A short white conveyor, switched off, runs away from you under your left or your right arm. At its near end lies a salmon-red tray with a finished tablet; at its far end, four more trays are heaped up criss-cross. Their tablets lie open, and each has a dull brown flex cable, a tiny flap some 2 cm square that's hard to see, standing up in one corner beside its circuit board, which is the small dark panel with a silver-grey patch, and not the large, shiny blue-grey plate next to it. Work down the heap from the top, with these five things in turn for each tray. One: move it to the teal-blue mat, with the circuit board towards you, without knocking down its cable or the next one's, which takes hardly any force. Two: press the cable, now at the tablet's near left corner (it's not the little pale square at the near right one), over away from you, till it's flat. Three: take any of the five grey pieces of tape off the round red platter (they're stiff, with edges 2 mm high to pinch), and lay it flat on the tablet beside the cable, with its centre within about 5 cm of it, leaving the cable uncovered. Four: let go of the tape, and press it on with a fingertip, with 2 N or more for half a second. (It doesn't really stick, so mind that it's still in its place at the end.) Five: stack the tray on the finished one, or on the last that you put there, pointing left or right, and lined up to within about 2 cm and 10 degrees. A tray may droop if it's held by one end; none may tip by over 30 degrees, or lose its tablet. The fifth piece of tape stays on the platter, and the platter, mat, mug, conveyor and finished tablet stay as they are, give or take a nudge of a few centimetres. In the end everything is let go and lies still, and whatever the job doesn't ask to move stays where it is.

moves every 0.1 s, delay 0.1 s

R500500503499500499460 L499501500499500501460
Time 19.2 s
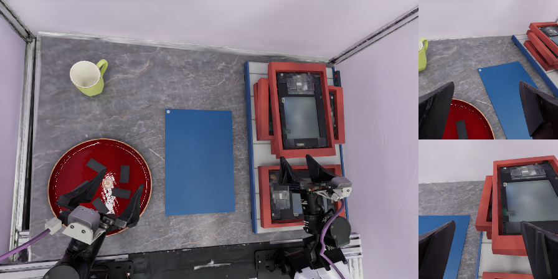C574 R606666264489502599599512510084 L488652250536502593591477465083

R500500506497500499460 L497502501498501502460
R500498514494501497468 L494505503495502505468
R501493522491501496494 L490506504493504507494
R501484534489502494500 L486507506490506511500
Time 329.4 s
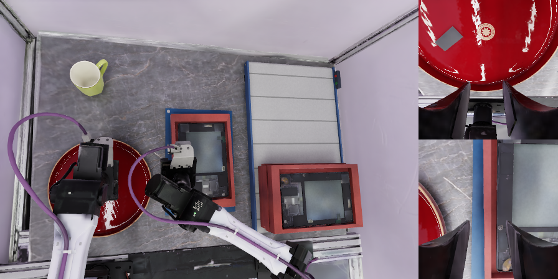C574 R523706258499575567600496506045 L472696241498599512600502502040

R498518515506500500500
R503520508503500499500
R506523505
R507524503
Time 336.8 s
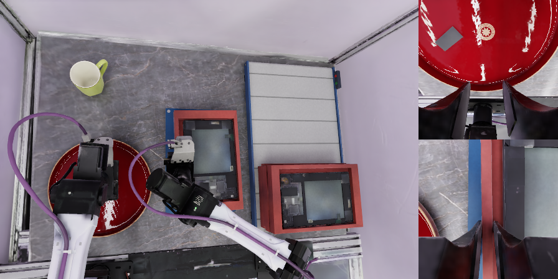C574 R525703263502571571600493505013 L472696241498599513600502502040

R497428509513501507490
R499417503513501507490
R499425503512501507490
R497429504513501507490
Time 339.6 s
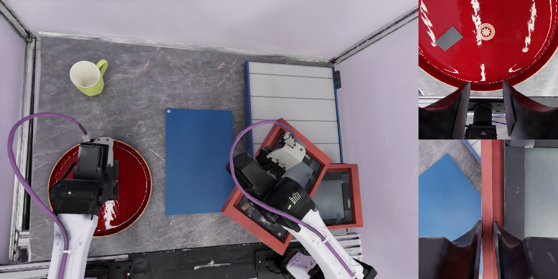C574 R579671260542573553580498440013 L472696241498599513600502502040

R563474506510518493490
R562473506510518493490
R562474505510517492490
R562475503509517492490
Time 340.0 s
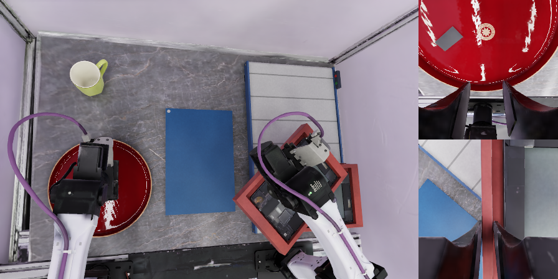C574 R594671262552573544566499425013 L472696241498599513600502502040

R562475501508517492490
R562474500508516491490
R561475497507516491490
R561476494507515490490
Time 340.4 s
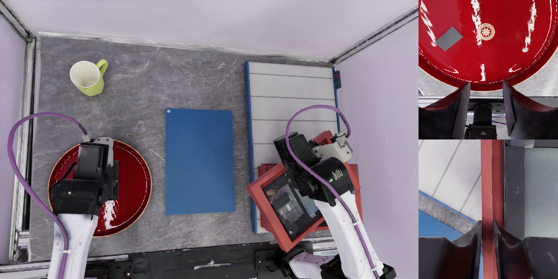C574 R609671263559573533550499413013 L472696241498599513600502502040

R561475492507515490490
R561475490506514490490
R558475490506514490490
R556478489505514490490
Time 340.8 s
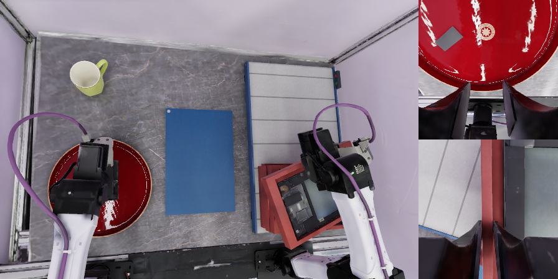C574 R624671261564573522534499406013 L472696241498599513600502502040

R548484489504514490490
R542490489503515490490
R534496491503515490490
R530502492502514490490
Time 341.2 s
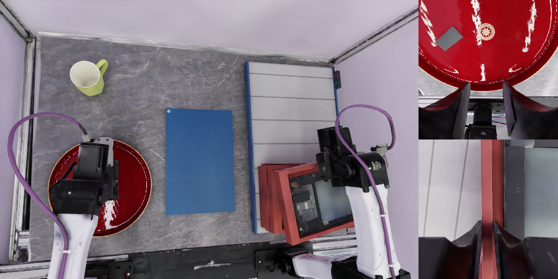C574 R635673259567573512517500402013 L472696241498599513600502502040

R525507494501512490490
R522510496500509490490
R518504499500505490490
R514502502500502491490
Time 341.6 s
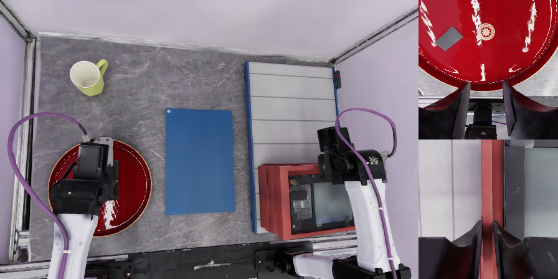C574 R639678256568573502504499400013 L472696241498599513600502502040

R512501505501501492490
R510503505500501493490
R510501506501500493490
R509500506501500494490
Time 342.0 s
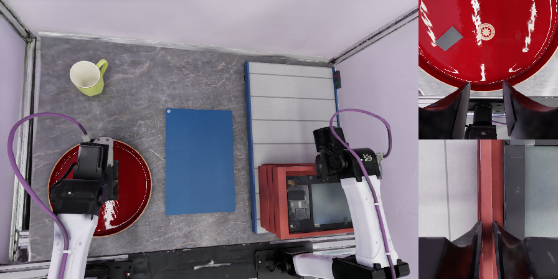C574 R639681255569573499502497400013 L472696241498599513600502502040

R508499506501500495490
R507499505501500495490
R506501505500500496490
R505501505500500496490
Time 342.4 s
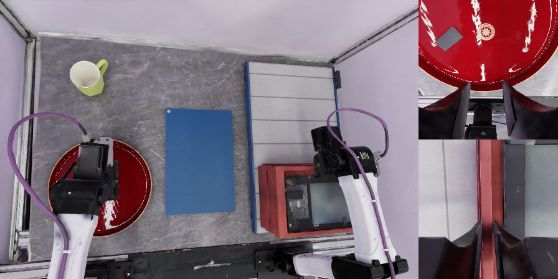C574 R639683255569572498501497400013 L472696241498599513600502502040

R504502505500500497490
R504502505500500497490
R504502505500500497490
R504502505500500497490
R504502505500500497490
R504502505500500497490
R504502505500500497490
R504502505500500497490
R504502505500500497490
R503494508503499496490
R502487510505497496490
R502487510505497496514
R503487510505498496508
R503487510505498496507
R503488509505498496500
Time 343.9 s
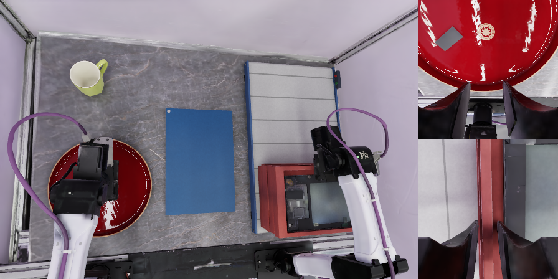C574 R639683255569572498501497400022 L472696241498599513600502502040

R503488509505498496500
R503488509505498496500
R503488509505498496500
R502487507505498497500
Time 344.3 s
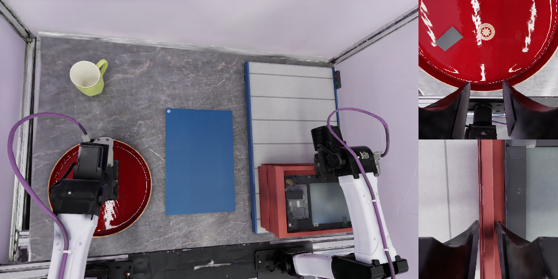C574 R640682256570571499501498400021 L472696241498599513600502502040

R501488505505499498500
R500481503507499498500
R500474501509499498500
R499466500511497497500
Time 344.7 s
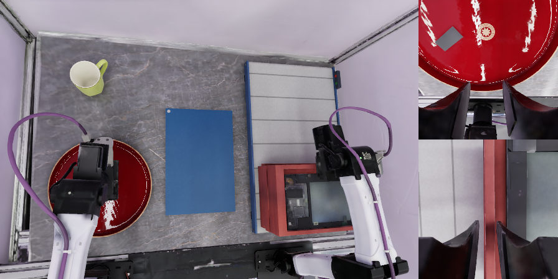C574 R640680258571570502502501400021 L472696241498599513600502502040

R499460497511495497500
R498460495508490497519
R497463495504485497519
R495470495499480497514
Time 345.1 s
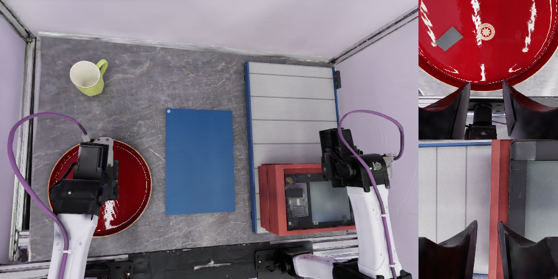C574 R639671258573568512507510401032 L472696241498599513600502502040

R493474498497476497500
R492477499495473496500
R492479499494472496500
R492484499493473496500
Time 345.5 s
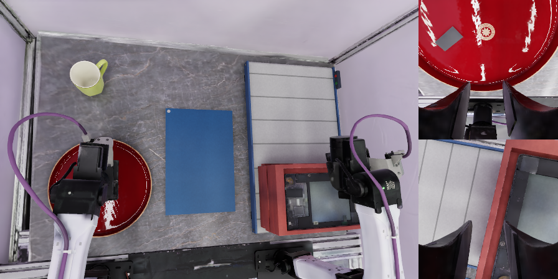C574 R638663258571565525528507404039 L472696241498599513600502502040

R492489499493475497500
R492495500494480499500
R491498500495483501500
R492501500497488502500
